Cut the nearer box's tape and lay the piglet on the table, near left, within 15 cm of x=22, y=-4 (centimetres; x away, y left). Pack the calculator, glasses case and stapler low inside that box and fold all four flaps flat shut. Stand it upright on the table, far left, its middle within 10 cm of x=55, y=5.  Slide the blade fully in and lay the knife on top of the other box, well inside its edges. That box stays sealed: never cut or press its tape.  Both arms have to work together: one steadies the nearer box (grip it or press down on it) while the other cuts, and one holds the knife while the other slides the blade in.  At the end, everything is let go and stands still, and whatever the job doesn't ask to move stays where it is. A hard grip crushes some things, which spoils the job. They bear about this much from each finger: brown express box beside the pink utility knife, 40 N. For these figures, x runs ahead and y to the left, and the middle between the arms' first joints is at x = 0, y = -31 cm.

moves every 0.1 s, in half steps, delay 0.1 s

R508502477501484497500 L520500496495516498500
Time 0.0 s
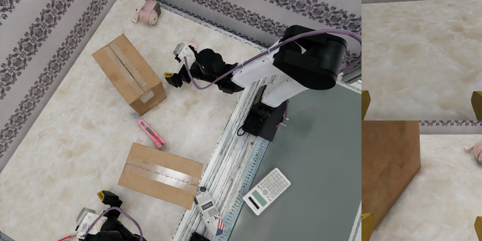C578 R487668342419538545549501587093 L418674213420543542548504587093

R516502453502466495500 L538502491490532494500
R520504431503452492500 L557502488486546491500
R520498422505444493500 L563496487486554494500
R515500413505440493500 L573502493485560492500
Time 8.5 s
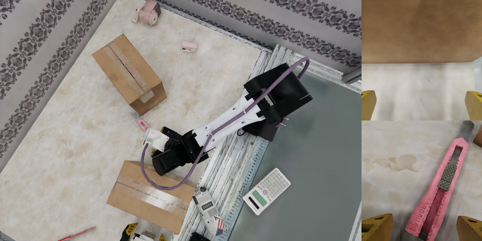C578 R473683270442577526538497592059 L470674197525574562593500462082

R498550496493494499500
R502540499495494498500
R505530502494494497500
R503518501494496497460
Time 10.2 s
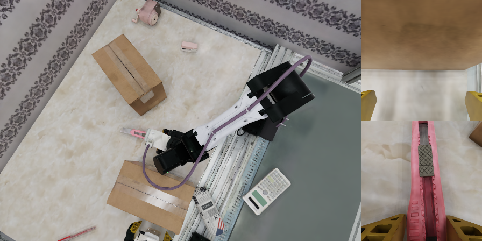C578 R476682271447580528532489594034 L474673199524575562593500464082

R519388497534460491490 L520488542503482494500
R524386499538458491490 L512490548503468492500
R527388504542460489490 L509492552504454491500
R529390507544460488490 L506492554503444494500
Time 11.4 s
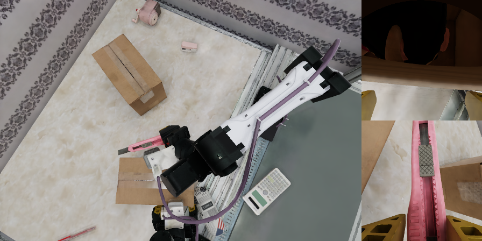C578 R485642267443574535471442576034 L491671218496576565600499508082

R541398513542460489490 L472472576519438506500
R540402508541458487490 L475472572517448507500
R542404507539458488490 L478464570520458508500
R541408505538458487490 L482470548514472509500
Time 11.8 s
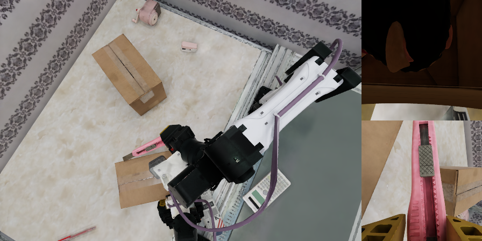C578 R488631266441571538453432556034 L494673225484577562597499526082

R541412510541460487490 L484476529511482508500
R539418513541462487490 L490484494501492506500
R539426513544462486490 L497492468492500506500
R534442514542466485490 L489466463495502507500
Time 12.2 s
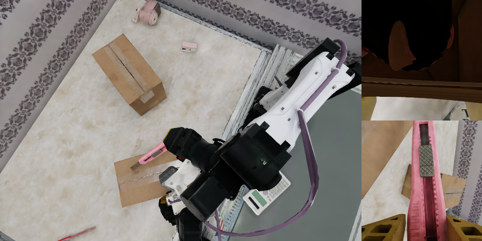C578 R492620264437569536440428534034 L494673226481578560595500530082

R530456514539470484490 L478436471504504507500
R526468511537472485490 L472410485513506507500
R519480506532476488490 L462394497515506508476
R515484503527480490490 L462396502513510507476
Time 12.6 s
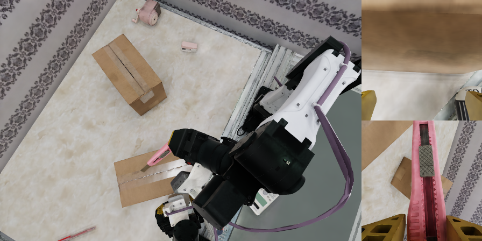C578 R496613263436568537431428513034 L491666220481577561595500530076

R512486501523484492490 L462400502510514506488
R508488503520488494490 L472418503508514507500
R505490502511492499490 L475422520509526509471
R502492504505496502490 L472424537509536509471
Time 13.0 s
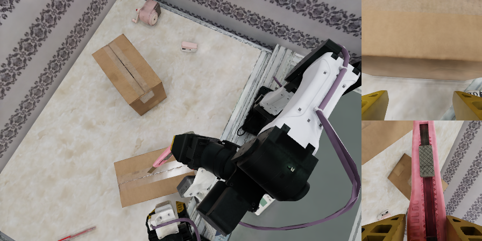C578 R497613262437568538428431502034 L485653218481574564596500529051

R502492504502498504490 L463422546511538508486
R502498504 L458430561514538509476
R502506504 L452440568515536512476
R502512504 L444444575517532511490
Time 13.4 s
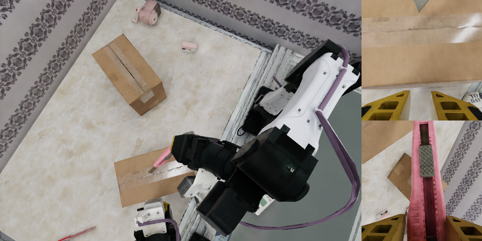C578 R497614262437568538427431501034 L479646223490574566599499517010

R502506504 L450448565518524513500
R502504504499500507490 L446460560519518515496
R506506506499498507490 L445474554519512515500
R506504508499498507490 L447488546517506516500
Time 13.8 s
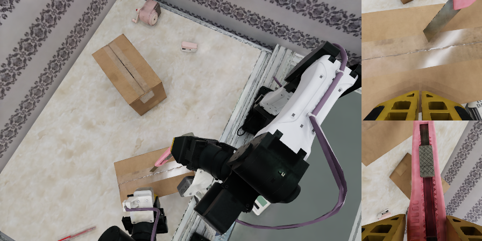C578 R497618262438568540426433499034 L474646229498575566600496507000

R507492510499498507490 L456498537515500515500
R508490507 L468506526514500513500
R508490507 L477522517509500509500
R508488507 L479514516507500510500
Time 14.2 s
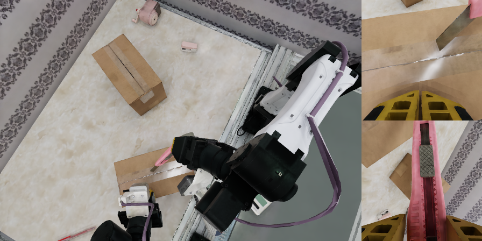C578 R497619262437567540427432499034 L471648231498574567600497507000

R506488508 L483520507500498504500
R506488508 L488528495494496501500
R504490507 L492536489488496499500
R502492504 L492538489487496498500
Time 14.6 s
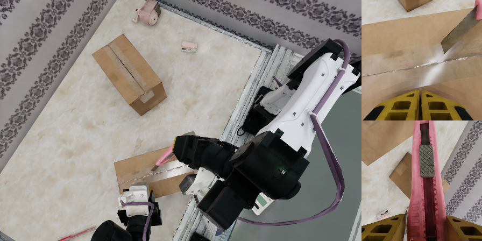C578 R498618263437567539427432499034 L470648233497571570600498506000

R500496500 L494542485485496497500
L495548482482496496500
L496552480481494494500
L499558476478494493500
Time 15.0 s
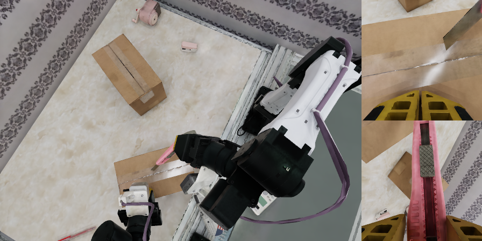C578 R498617263436566539428431498034 L470648233497571570600498506000

L499558476478494493500
L497558477478494493500
L497560477477494492500
L497560477478494493500
L499560476478494493500
L499558476478494493500
L497560477477494492500
L497560477477494492500
L499560476477494492500
L499558476478494493500
L499558476477494492500
L497560477477494492500
R495510496491508509490 L497560477477494492500
R491520491484514517490 L499558476477494492500
R494528492484514517490 L499558476478494493500
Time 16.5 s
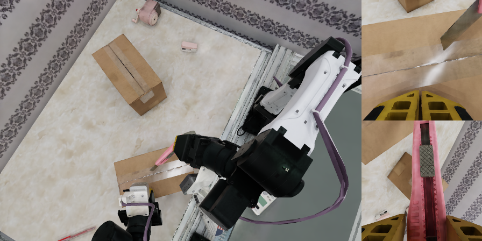C578 R498618263435565539429430500034 L470648233497571570600498506000

R497526495485512515490 L499558476478494493500
R504522498489508508490 L497558477477494492500
R507522501495504503490 L497560477477494492500
R508518503 L499560476477494492500
